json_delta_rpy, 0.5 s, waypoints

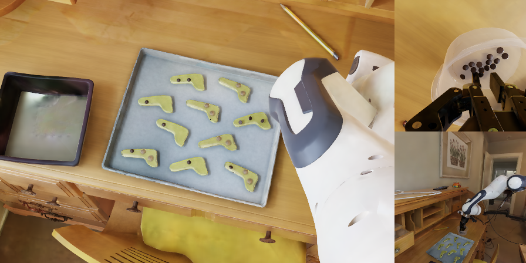R 670 -209 18, 22 16 -96, -55 84 2, 16. Camera 323 -14 843, 36 3 -93, 8 -100 0

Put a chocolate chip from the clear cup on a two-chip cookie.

{"arm": {"position": {"x": 1.4, "y": -2.3, "z": -1.3}, "rotation": {"roll": -0.3, "pitch": -0.8, "yaw": 0.3}, "grip": 0.20}}
